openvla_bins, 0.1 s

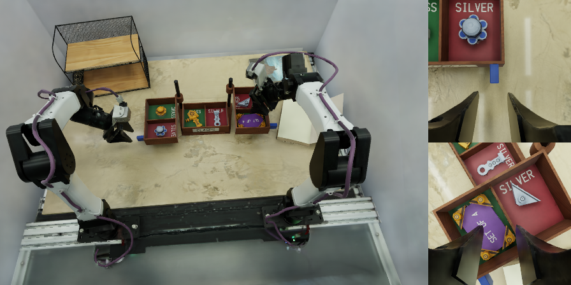R 142 -132 891, -65 2 76, 46 -79 41, 43. L -300 -29 912, 77 25 58, 7 88 -48, 38. Camera 902, -1 -47 -88

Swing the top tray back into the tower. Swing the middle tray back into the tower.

137 133 125 127 124 121 125 128 128 128 128 128 128 110
